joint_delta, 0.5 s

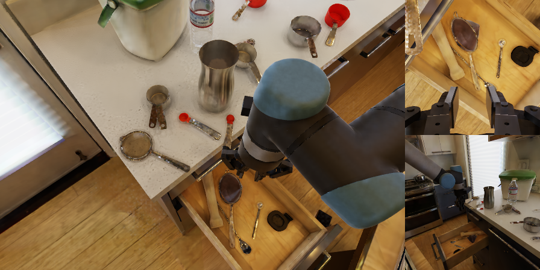R joints -186 -65 111 -136 -90 46, 561 77 32, 0 0 -100, -79 -62 0, 27. Camera 488 268 552, 35 -29 -89, -64 -77 0

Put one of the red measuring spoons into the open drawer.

R505530369601500485501
